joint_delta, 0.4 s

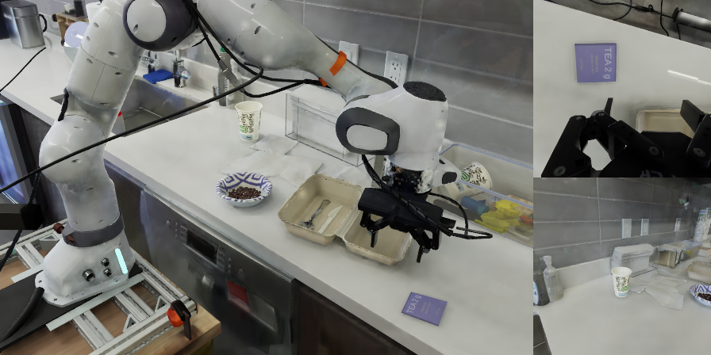R joints -38 28 -23 -99 15 125 -82, 359 -557 82, 2 1 -100, -26 97 0, 89. Camera -344 -898 688, 61 61 -50, 71 -71 0

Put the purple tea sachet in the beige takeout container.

R427633508702521426465499
